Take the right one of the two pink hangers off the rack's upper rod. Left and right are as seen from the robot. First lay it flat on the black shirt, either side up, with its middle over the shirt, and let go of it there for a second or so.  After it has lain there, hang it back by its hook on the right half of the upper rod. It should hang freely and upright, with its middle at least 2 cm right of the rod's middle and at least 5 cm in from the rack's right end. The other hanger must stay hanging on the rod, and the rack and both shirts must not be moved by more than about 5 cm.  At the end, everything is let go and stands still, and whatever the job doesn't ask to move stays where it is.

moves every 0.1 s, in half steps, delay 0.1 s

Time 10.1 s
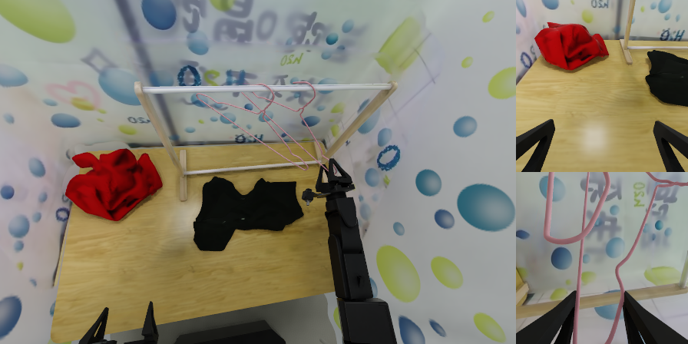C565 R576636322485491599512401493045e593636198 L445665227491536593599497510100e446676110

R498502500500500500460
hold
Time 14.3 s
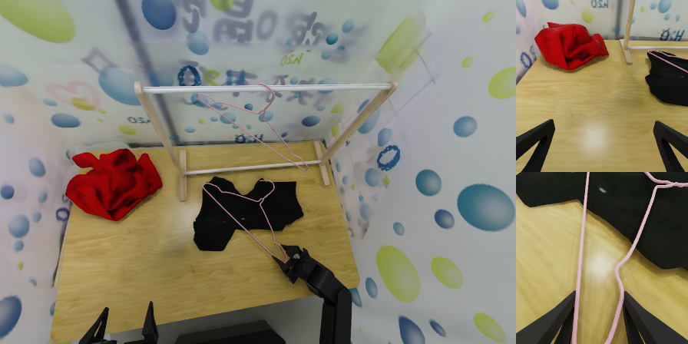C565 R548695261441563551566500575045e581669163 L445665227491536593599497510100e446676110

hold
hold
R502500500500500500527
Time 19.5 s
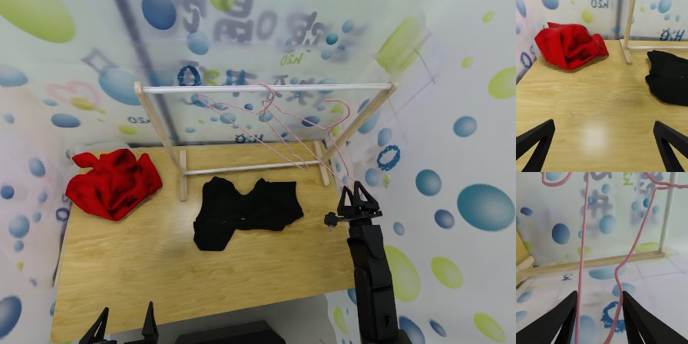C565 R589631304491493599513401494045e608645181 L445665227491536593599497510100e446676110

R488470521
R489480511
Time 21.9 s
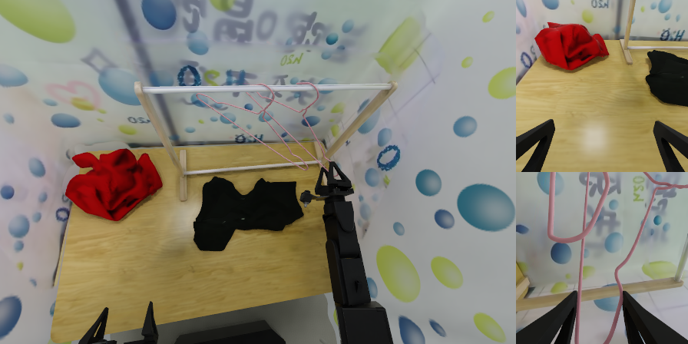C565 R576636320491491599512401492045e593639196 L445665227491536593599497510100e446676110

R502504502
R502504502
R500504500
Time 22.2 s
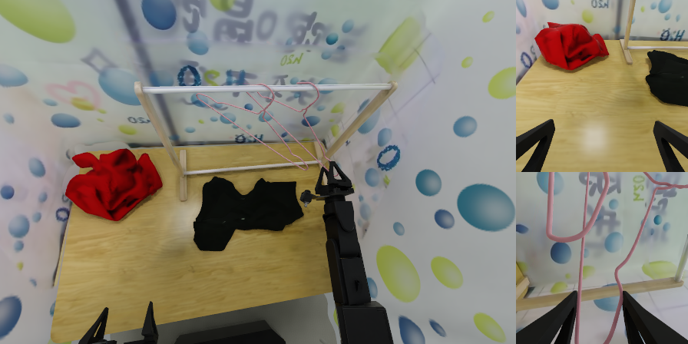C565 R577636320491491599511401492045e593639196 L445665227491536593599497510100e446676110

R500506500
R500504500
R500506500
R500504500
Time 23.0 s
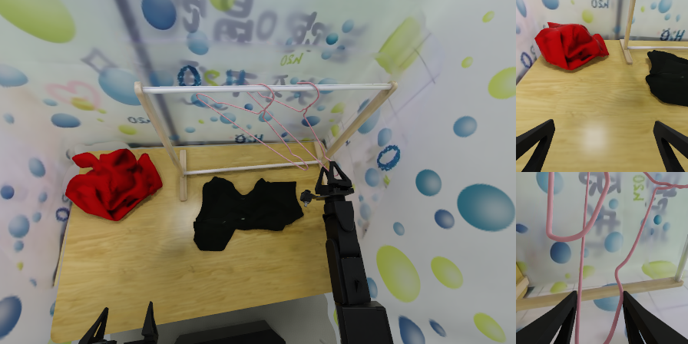C565 R577637320491491599511401492055e593639196 L445665227491536593599497510100e446676110

R500498500500500500507
hold
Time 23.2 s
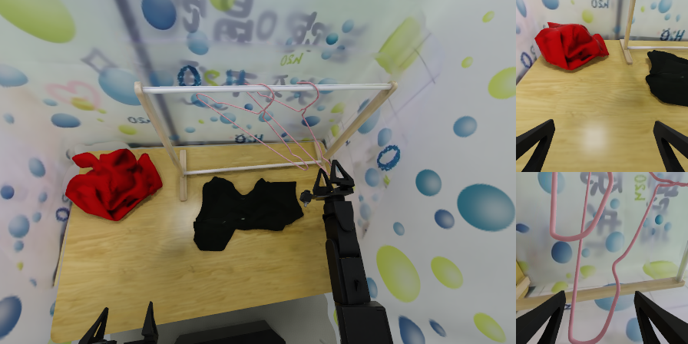C565 R577637320491491599511401492070e593639196 L445665227491536593599497510100e446676110

hold
hold
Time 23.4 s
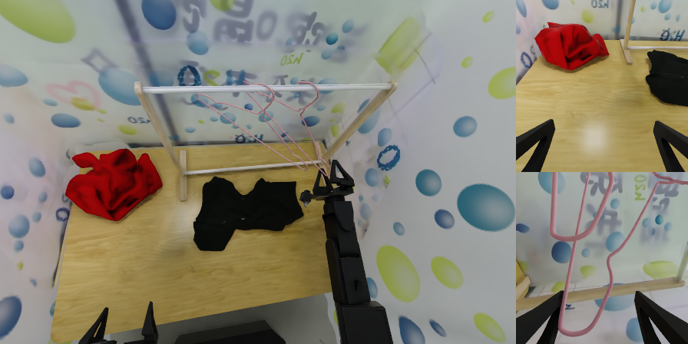C565 R577637320491491599511401492070e593639196 L445665227491536593599497510100e446676110

R502498484500500500521
R504500468502500500521
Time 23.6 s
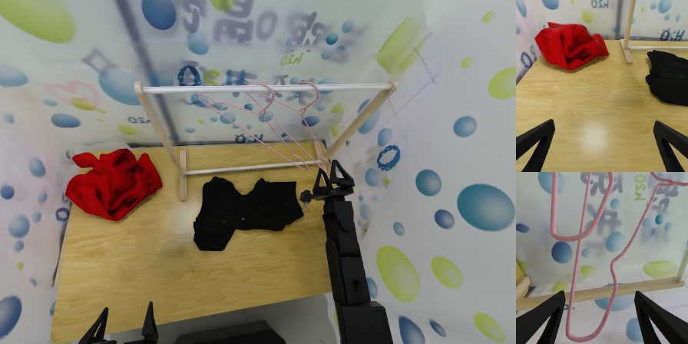C565 R577637320492492599511401493075e593639196 L445665227491536593599497510100e446676110

R506494444504500500512
R522508430
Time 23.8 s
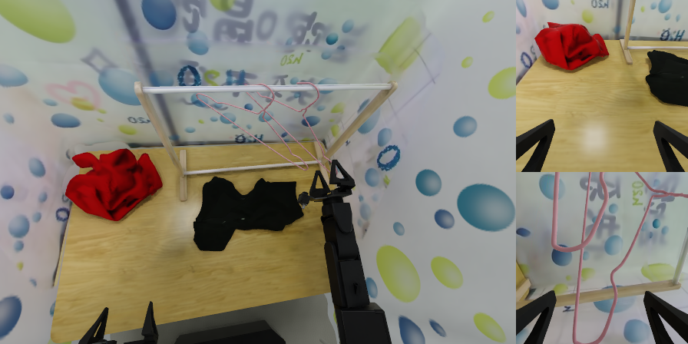C565 R574637317490492599511401493090e594642194 L445665227491536593599497510100e446676110

R533498423
R531486425506502499500
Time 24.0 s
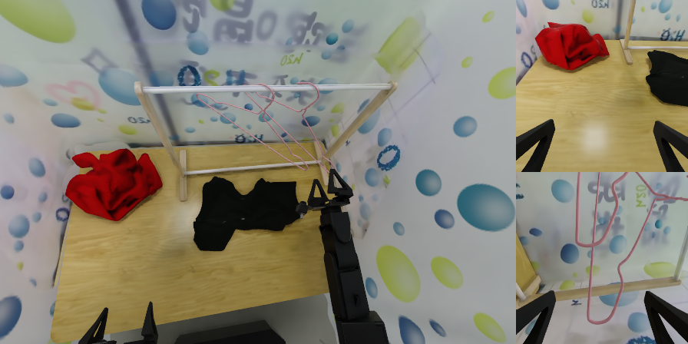C565 R574640311491493599511401495090e597646188 L445665227491536593599497510100e446676110

R524482436506500499500
R520488448
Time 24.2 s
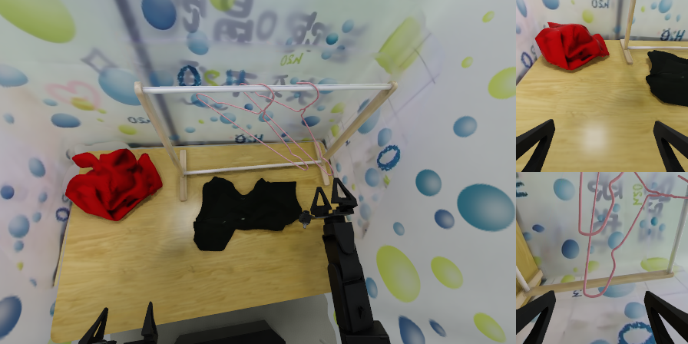C565 R575640306491493599511401494090e599649184 L445665227491536593599497510100e446676110

R522490470
R520490484
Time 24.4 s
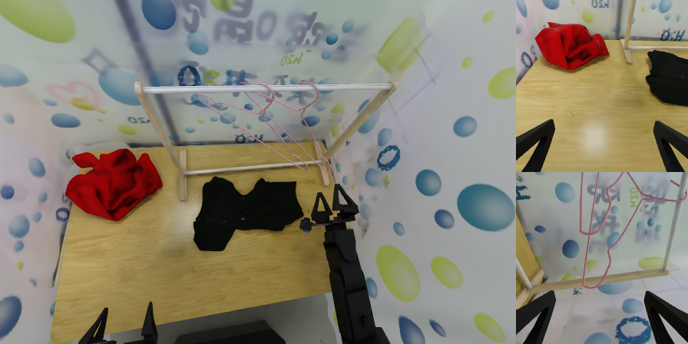C565 R575639301490492599511401493090e601651180 L445665227491536593599497510100e446676110

R521492494
R521494494
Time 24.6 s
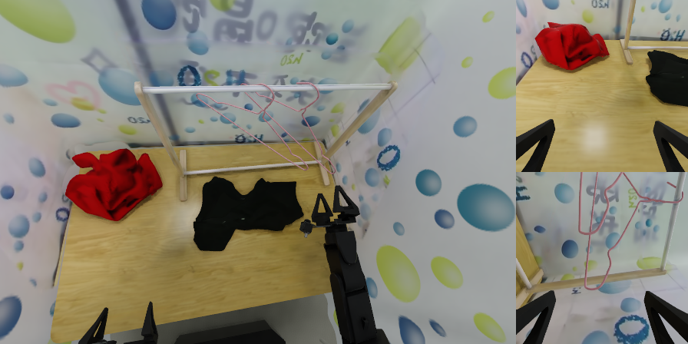C565 R575639300490491599511401492090e602652179 L445665227491536593599497510100e446676110

R523496495
R521496494
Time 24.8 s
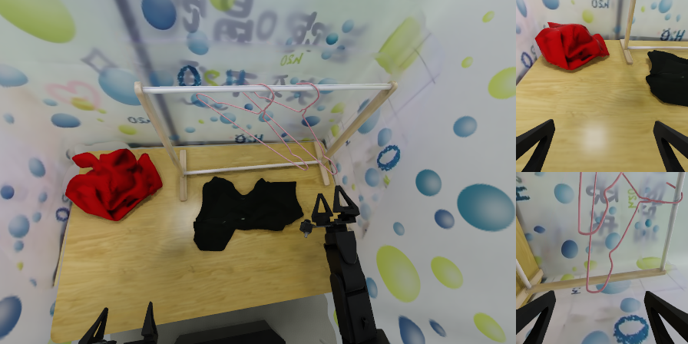C565 R575639300490491599511401492090e602652179 L445665227491536593599497510100e446676110

R517498496
R508500497
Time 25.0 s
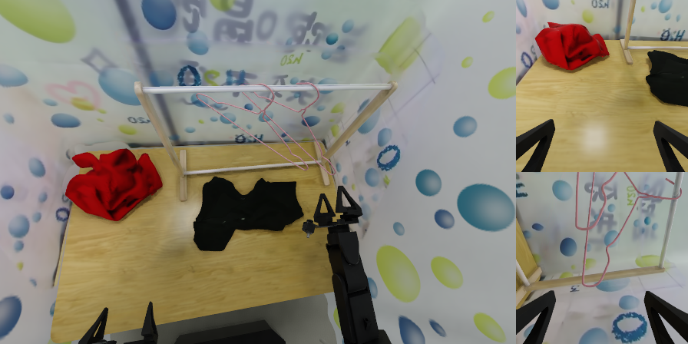C565 R577638300491491599511401492090e603651178 L445665227491536593599497510100e446676110

hold
hold
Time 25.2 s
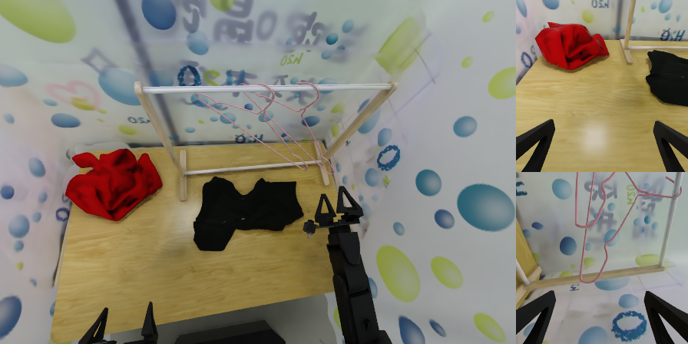C565 R577638300491491599511401492090e603651178 L445665227491536593599497510100e446676110

hold
hold
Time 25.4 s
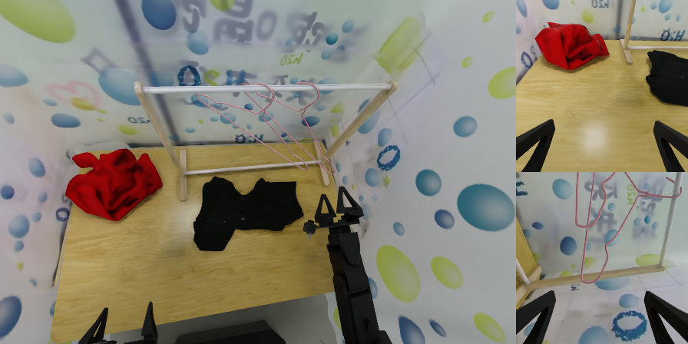C565 R578638299491491599511401492090e603651178 L445665227491536593599497510100e446676110

hold
hold
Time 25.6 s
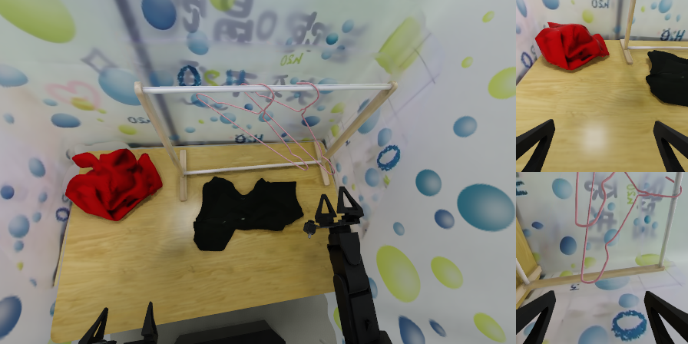C565 R578638299491491599511401492090e603651178 L445665227491536593599497510100e446676110

hold
hold
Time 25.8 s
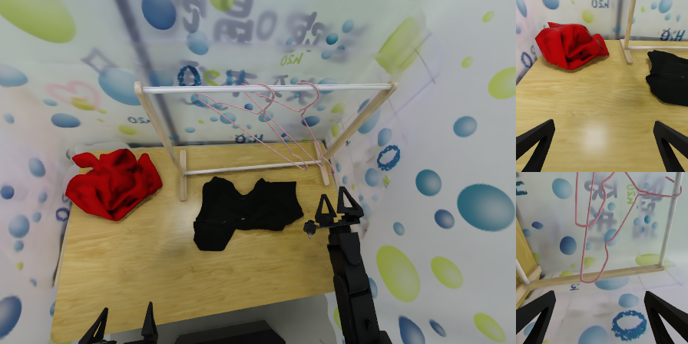C565 R578638299491491599511401492090e603651178 L445665227491536593599497510100e446676110

hold
hold
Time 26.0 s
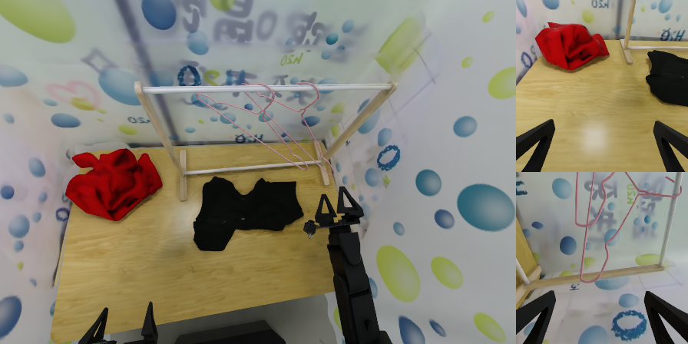C565 R578638299491491599511401492090e603651178 L445665227491536593599497510100e446676110

hold
hold
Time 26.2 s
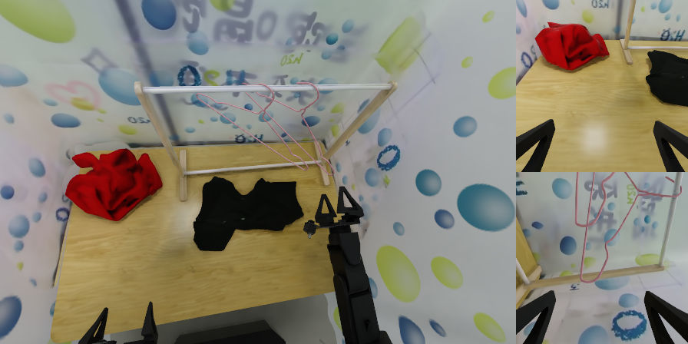C565 R578638299491491599511401492090e603651178 L445665227491536593599497510100e446676110

hold
hold
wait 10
done
